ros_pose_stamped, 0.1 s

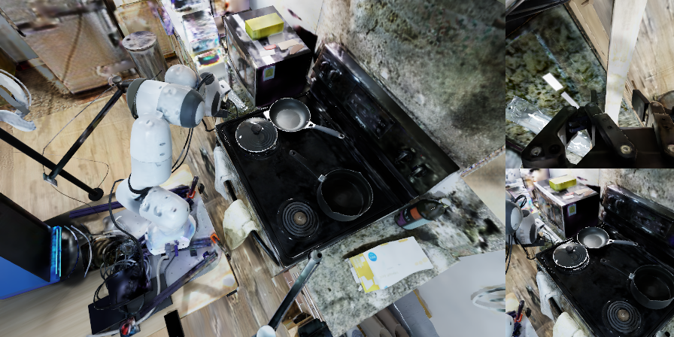R 420 518 12, 17 28 -95, -85 53 0, 48. Camera 178 -382 1045, 21 41 -89, 90 -45 0
pose: {position: {x: 0.4197, y: 0.5185, z: 0.0120}, orientation: {x: -0.476, y: 0.864, z: 0.080, w: 0.145}}
gripper: {position: 0.0478}

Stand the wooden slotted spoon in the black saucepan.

pose: {position: {x: 0.4187, y: 0.5165, z: 0.0129}, orientation: {x: -0.477, y: 0.864, z: 0.079, w: 0.144}}
gripper: {position: 0.0439}
